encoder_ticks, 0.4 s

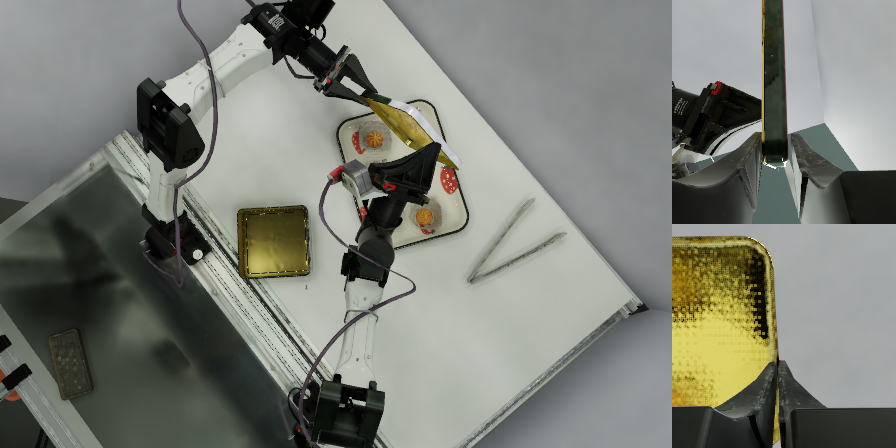R joints 40 118 83 59 11 -60, 503 36 344, 81 43 39, -1 -66 75, 2. L joints 7 127 117 -53 72 -108, 501 194 273, 26 -93 -27, 96 21 18, 16. Camera 268 -4 957, 5 7 -100, 78 -63 0
2501,3391,2998,2718,2171,1371,2,2129,3487,3375,1449,2863,823,16

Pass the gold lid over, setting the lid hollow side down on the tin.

2499,3391,2999,2703,2166,1370,0,2126,3489,3377,1448,2869,826,0
